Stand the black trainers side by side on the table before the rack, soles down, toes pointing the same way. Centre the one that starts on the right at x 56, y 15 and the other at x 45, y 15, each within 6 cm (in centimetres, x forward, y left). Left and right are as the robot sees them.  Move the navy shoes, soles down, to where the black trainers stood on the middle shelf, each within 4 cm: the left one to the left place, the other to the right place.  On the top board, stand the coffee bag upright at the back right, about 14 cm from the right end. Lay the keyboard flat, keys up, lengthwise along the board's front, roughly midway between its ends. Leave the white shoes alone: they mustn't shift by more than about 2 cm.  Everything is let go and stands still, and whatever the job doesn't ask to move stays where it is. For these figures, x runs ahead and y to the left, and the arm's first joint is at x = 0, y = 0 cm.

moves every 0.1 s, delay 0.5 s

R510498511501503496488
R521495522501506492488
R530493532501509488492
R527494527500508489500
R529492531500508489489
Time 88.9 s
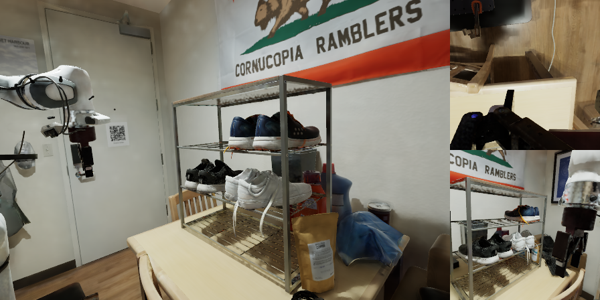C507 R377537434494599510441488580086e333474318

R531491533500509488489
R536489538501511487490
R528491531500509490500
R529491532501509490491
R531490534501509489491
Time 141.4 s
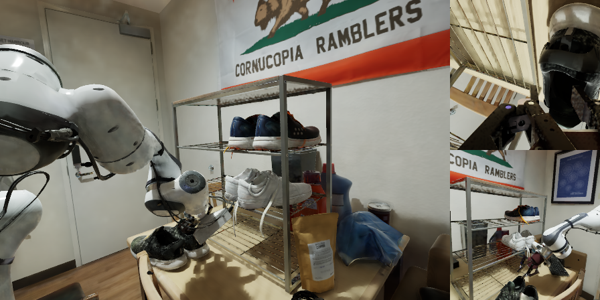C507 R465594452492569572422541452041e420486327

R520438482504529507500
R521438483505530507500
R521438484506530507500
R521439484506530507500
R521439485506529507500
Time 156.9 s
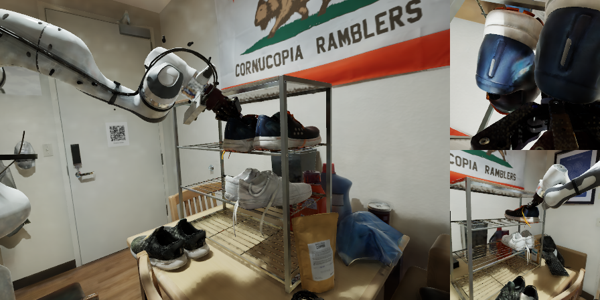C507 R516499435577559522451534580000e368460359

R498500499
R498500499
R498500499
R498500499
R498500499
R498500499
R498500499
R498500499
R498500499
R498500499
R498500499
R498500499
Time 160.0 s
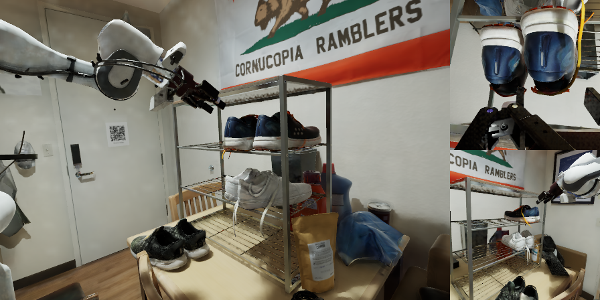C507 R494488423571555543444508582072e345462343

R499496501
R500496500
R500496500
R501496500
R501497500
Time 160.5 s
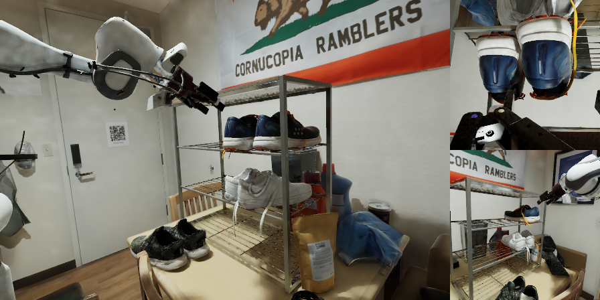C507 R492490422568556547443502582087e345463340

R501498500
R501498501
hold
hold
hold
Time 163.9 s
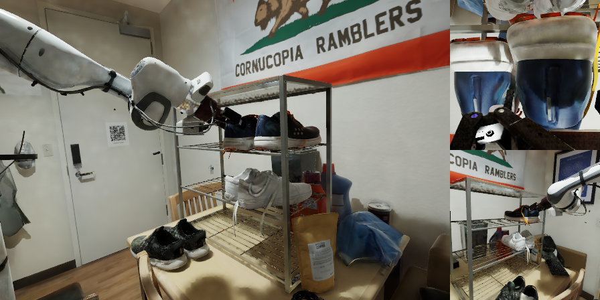C507 R509503434571548552441500581083e368460347

R502498499
R502498499
R502498499
R502498499
R500494499
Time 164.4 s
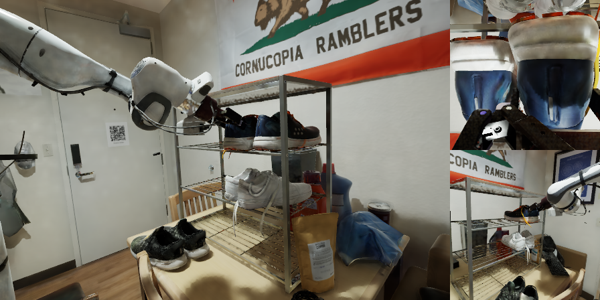C507 R509503434571548552441500581076e368460347

R498489498
R487489494
R476491489
R464493484
R453497480
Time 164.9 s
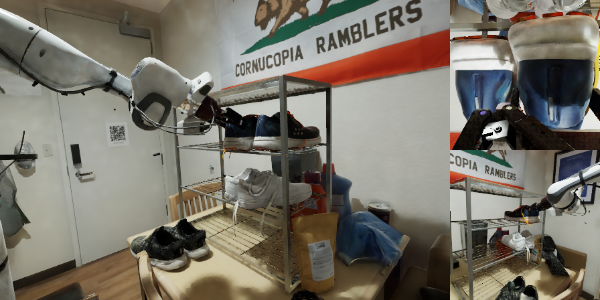C507 R509503434571547552441500581076e368460346

R457501482
R465505486
R475507490
R482508494
R486508496500501502514
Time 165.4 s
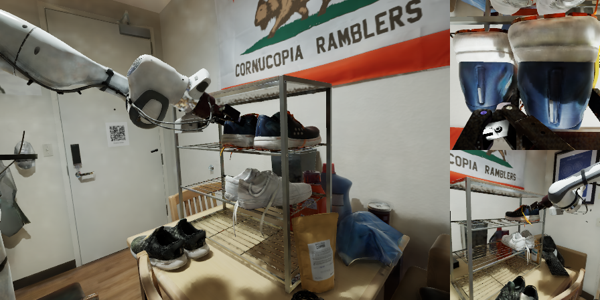C507 R507500433572546552441502581075e366460345

R487508496500501502512
R487508496500501502513
R487507496500501502506
R487508496
R489507497
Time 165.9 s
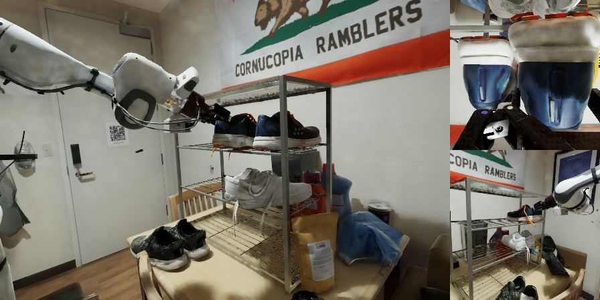C507 R501500430572546552441501580074e359460341

R492505497
R496502498
hold
hold
hold
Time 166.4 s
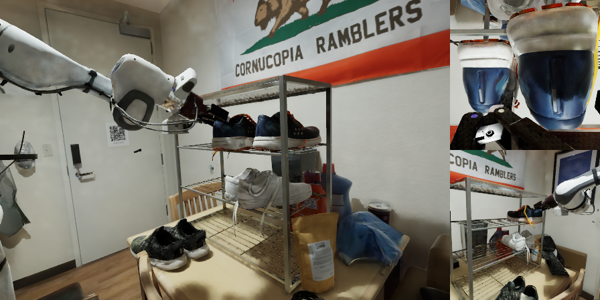C507 R499501429572546552441501581087e358460341

R498483497
R494466494498500500500
R491450492496500500494
R491440491494499499494
R492444491489500501486
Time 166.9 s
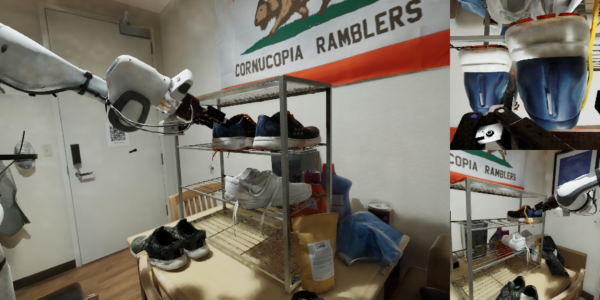C507 R497502428572546552442500581087e355461340

R494453492484500502490
R496470494480501505478
R499483495479501506486
R501494497483501506474
R503500499488500505483
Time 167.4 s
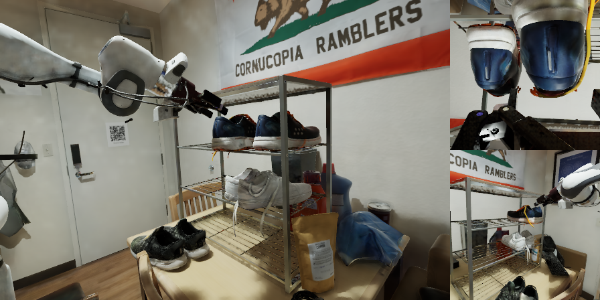C507 R494489426573548549442505581079e349462340

R504504500492500505486
R504506501493500505493
R504505502493500505500
R503504503494499504500
R504500505496499503500
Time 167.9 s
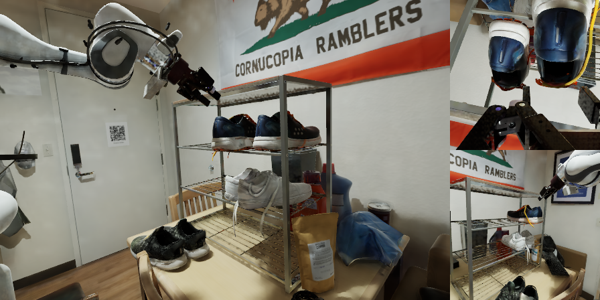C507 R490481422570562535442522579049e343463345

R505498505
R505496506
R505495506
R505495506
R505495506
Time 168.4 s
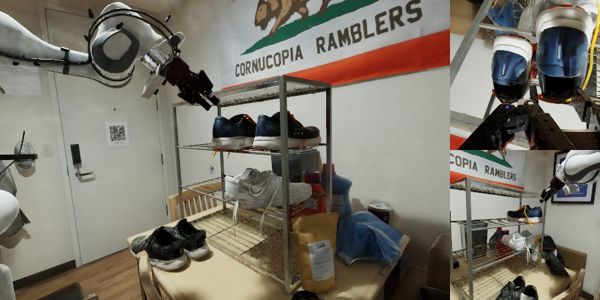C507 R490485420568568529442525577042e343463346

R505496506
R504498505
R502499503
hold
hold
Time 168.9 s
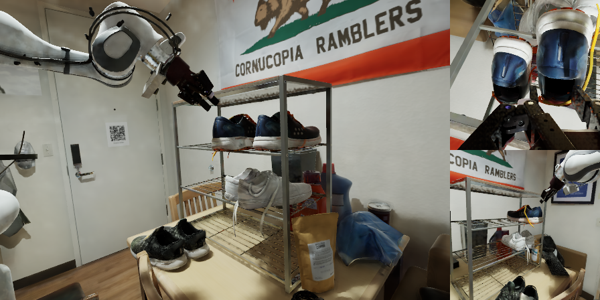C507 R490485420567569528441526577042e344463346

R498500499
R498500499
R498500499
R498500499
R498500499
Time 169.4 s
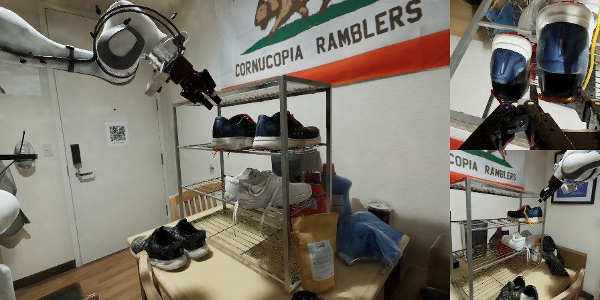C507 R491484422566569529441525577042e346462347

R498500499
R498500499
R498500499
R498501499
R499501499
R499502500
R499502500
R499502500
R511509506500498497500
R523515512500496494500
R531517516501496492500
R539521521501495491500
R542521523501496491500
R540518521500496492500
R535517519500497493500
R530515516500498495500
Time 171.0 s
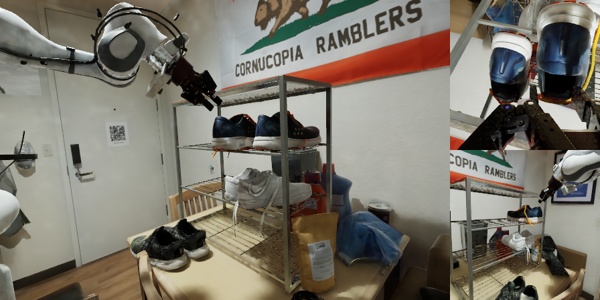C507 R493485422567568529440527575042e347462347

R526511514500499496500
R522508512500499496500
R520504511500499496500
R518502511500500496500
R517502510500500496500
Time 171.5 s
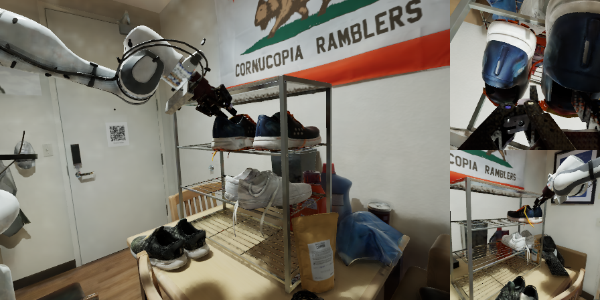C507 R505495428570563533438531573042e357460351

R517503510500500497500
R516503510
R517502510501501497500
R517500510501501496500
R515500509502501497500
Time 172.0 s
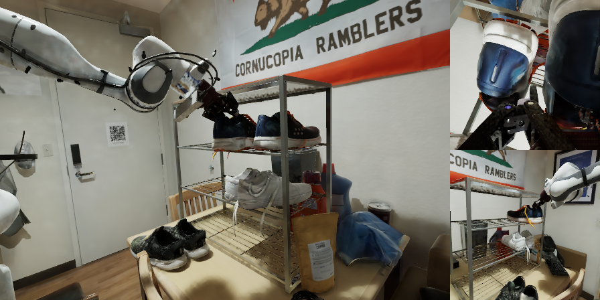C507 R508498430571562534438532572042e361460352

R513500509502501497500
R512500508
R511500507
R511500507
R510500507
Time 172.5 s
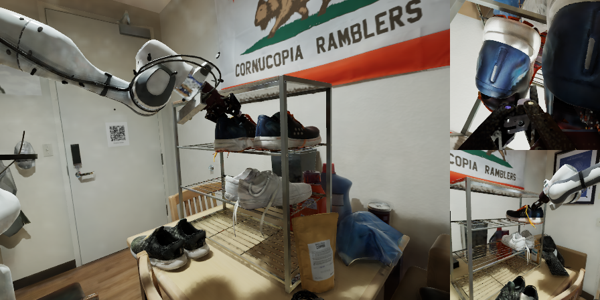C507 R511499431572560534438534571042e363460353

R509501506
R507501505
R504500503
hold
hold
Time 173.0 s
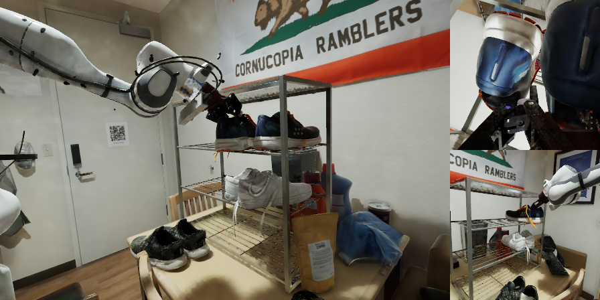C507 R512499432573559534439534571042e364460354

R499501498
R499501498
R499501498
R499501499
R499501499
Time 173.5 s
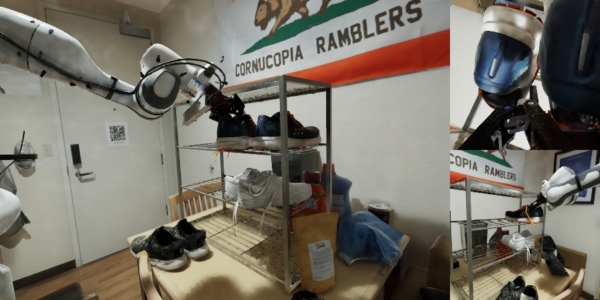C507 R514499433574558534440534572042e367460355

R499501499
R499501499
R499501499
R501501499499498503492
R503501500497495506492
R506501501497495506495
R509500503498495505500
R509500506499496503500
R506500507500496502466
R503501507500496502466
R502501507500497501469
R501500507500497501479
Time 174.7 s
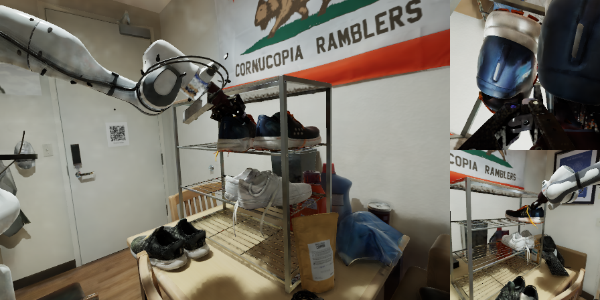C507 R515499432571562534438533571034e368460355

R500496507500497501486
R499494507501498500490
R498494506501499500491
R498494504501499500491
R499494501
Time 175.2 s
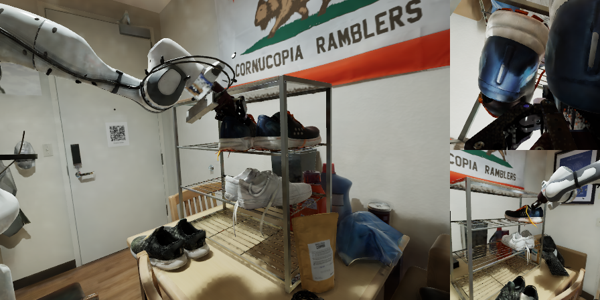C507 R517501432570563534436533570012e370460355

R500494498
R501495497
R500496497
R500497498
R499498498
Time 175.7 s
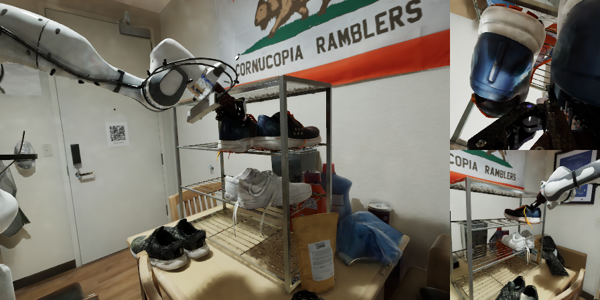C507 R516501434568564536434532568008e371460355

R499499498
R499499499
R498500499
R498500499
R498500499
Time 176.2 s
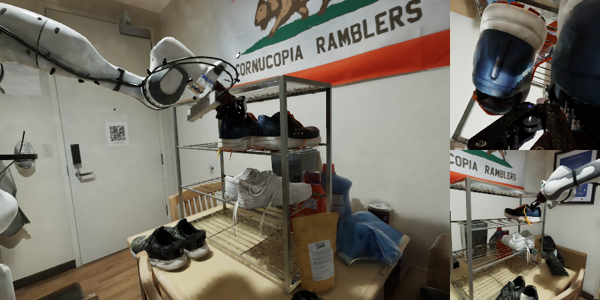C507 R517500434568563537434532568008e371460355

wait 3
R499501499
R499502499
R499502499
R490496491
R481490484
R471487475
R463486468500501499492
R467491473
R467495474
R471499478
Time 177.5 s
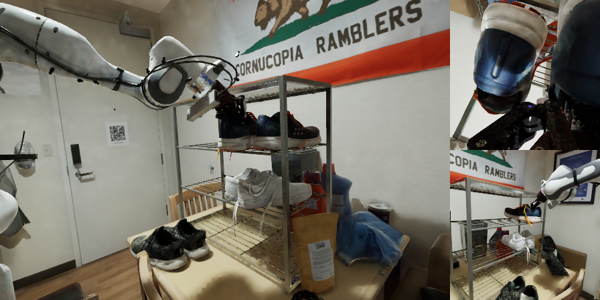C507 R516499433568563536434532568008e368460354

R475501480
R478501483
R481500486
R487500491
R490500493
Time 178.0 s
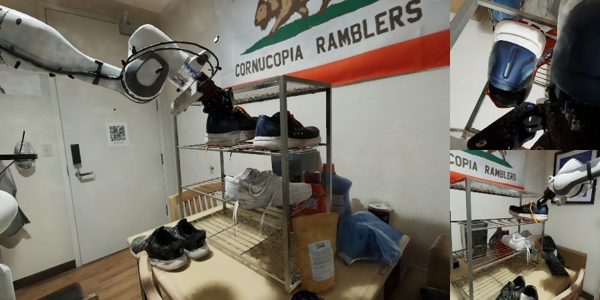C507 R506494424569563535435533569008e358460349

R493501493
R494502493
R494502492
R494501492
R494501493
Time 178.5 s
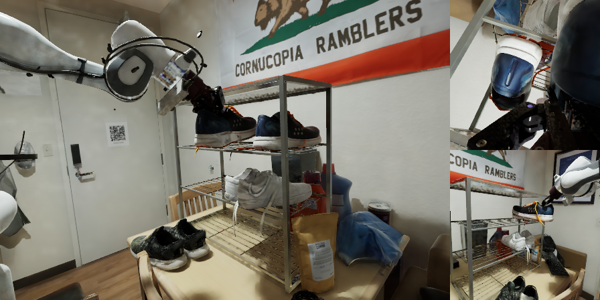C507 R499494419569563535435533569008e350461346

R496500496
R497500498
hold
hold
R500499502
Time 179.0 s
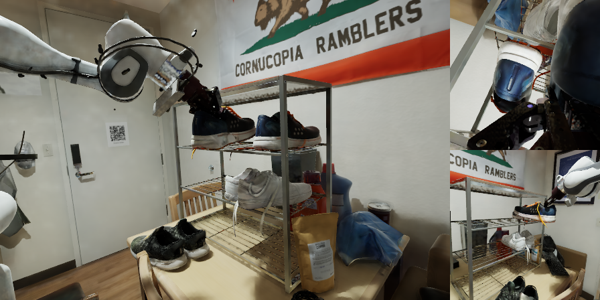C507 R497495415569563535435533569008e347462344

R500499502
R500498501
R501499501
hold
hold
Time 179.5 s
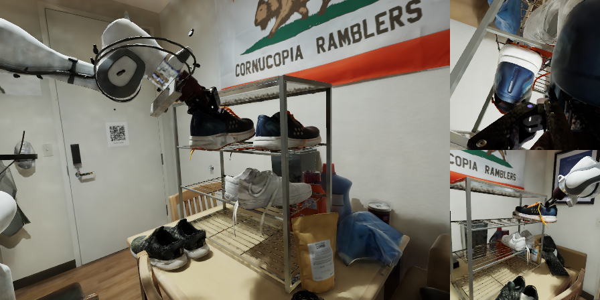C507 R496495414569563535435533569008e346462343

hold
hold
hold
R486499498500498501492
R471500495499497501492
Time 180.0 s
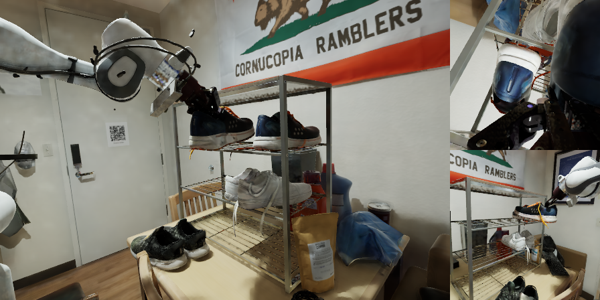C507 R496495415569563536435532569008e346462342

R457501492499496501492
R459502491499496501492
R454503489499496500492
R452504487499495500492
R448505486499495500492
R457505488499496500492
R456510490499496501492
R455515493498496501492
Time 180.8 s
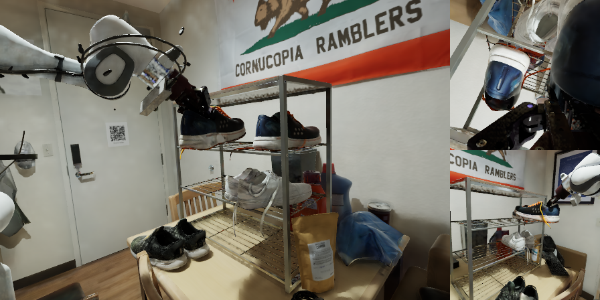C507 R486494414567564538432532565008e339465338

R452519495497495502492
R462516496498496501492
R463519501497498501492
R463522506496499501492
R461527511495500502492
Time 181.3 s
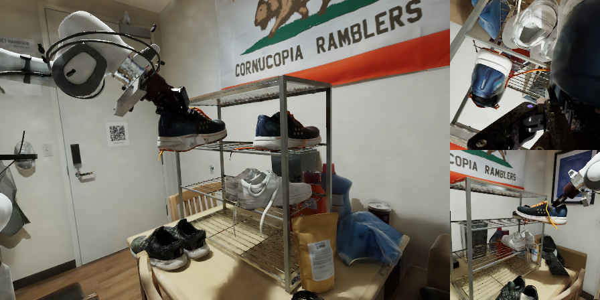C507 R472495412565564541428533561008e328471331

R470521509496502502492
R471522511497504502492
R472523514497505502492
R469527518496506503492
R476523514497505502492
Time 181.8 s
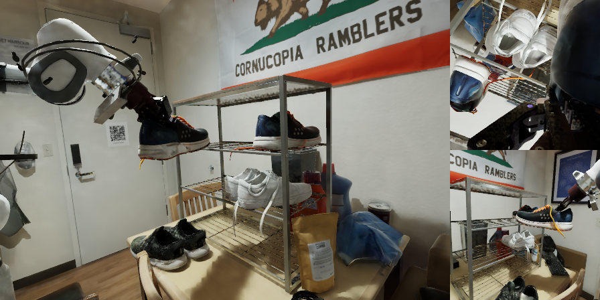C507 R457502413561567543424534555008e319479325

R478524516497506502492
R480526518497507502492
R479530523497507503492
R484525519497507502492
R488525522498507502492
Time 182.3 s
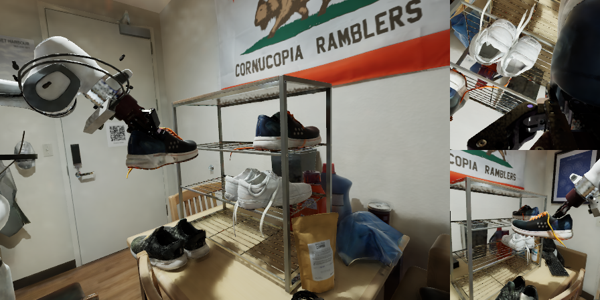C507 R447509420559570539423535553008e315482325

R492525527499508502492
R493528533500509502492
R498523528500508501492
R505519532502509499492
R510516536503509498492
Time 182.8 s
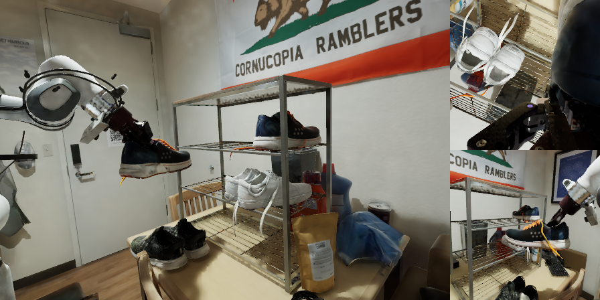C507 R439518428559573534424536554008e313483327

R512515543504510497492
R513512537504509498492
R515509540505509498492
R517506543506509497492
R519505549507509496492
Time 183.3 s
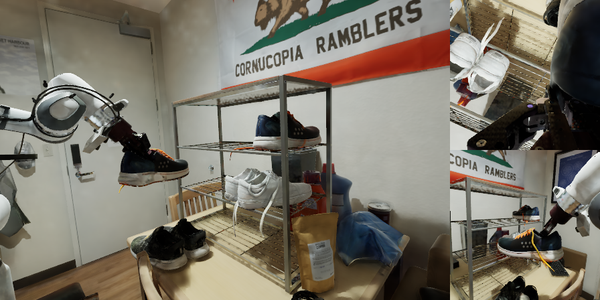C507 R433527439560574530427536558008e314480334

R517504541505508496492
R518505542505507497492
R519505544505507497492
R520505549506507496492
R518504541505506497492
